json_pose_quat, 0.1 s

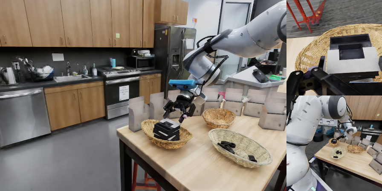R 578 97 100, -28 78 -55, 96 22 -17, 88. Camera 77 516 423, 84 -45 -31, -47 -88 1
{"arm": {"position": [0.578, 0.097, 0.100], "rotation": [0.411, -0.579, -0.665, -0.232], "gripper": 0.088}}

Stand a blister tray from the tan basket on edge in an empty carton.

{"arm": {"position": [0.579, 0.096, 0.099], "rotation": [0.412, -0.579, -0.664, -0.231], "gripper": 0.087}}
